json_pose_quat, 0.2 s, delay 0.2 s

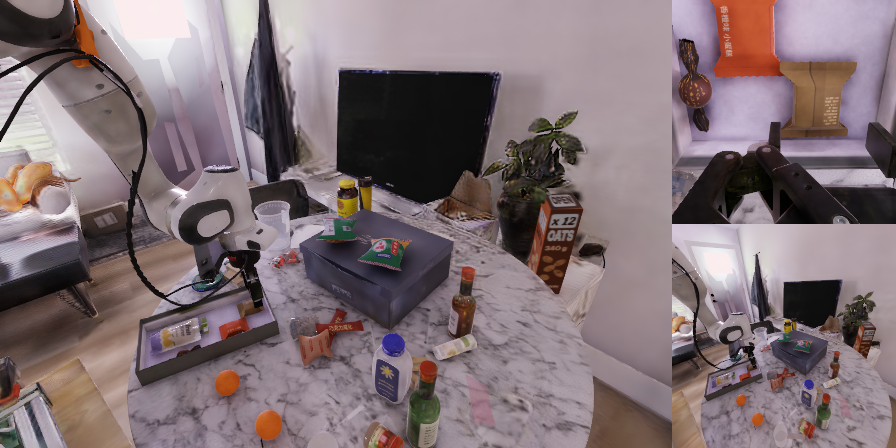R 495 176 43, 3 1 -100, 42 91 2, 65. Camera 150 -427 588, 66 59 -47, 64 -76 -6
{"arm": {"position": [0.495, 0.176, 0.043], "rotation": [0.014, 0.213, 0.977, 0.006], "gripper": 0.065}}

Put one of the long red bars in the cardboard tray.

{"arm": {"position": [0.527, 0.067, 0.102], "rotation": [0.043, 0.289, 0.956, -0.013], "gripper": 0.063}}
